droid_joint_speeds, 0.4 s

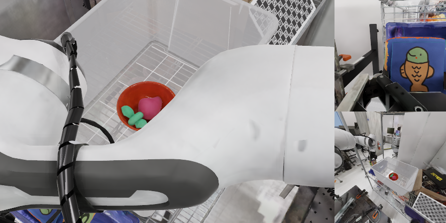R joints 28 56 -10 -49 12 92 109, 657 311 246, -23 -1 -97, 97 3 -23, 72. Camera 385 388 840, 34 -45 -83, -80 -60 0

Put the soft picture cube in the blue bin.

[0.02, 0.06, -0.03, 0.03, -0.04, 0.02, 0.01, 0.65]
